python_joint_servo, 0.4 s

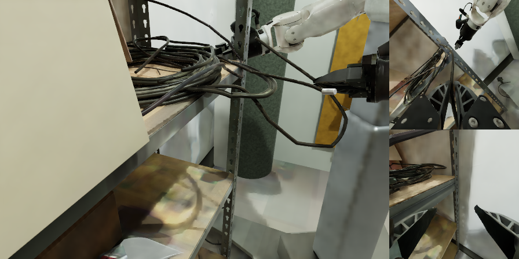R joints -124 -93 97 -99 0 -9 8, 362 -230 -34, 96 1 -29, -1 -100 -4, 78. L joints 126 -40 -43 -104 35 -11 38, 172 67 -13, 76 -61 -23, -58 -46 -67, 6. Camera 471 585 170, -8 -88 -46, -100 9 -1
right.servo_j([-2.158, -1.617, 1.690, -1.731, 0.008, -0.159, 0.135])
right.gripper.move(0.078)
left.servo_j([2.196, -0.704, -0.742, -1.812, 0.612, -0.187, 0.665])
left.gripper.move(0.006)

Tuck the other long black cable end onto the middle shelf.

left.servo_j([2.217, -0.675, -0.754, -1.882, 0.371, -0.350, 0.610])
left.gripper.move(0.000)
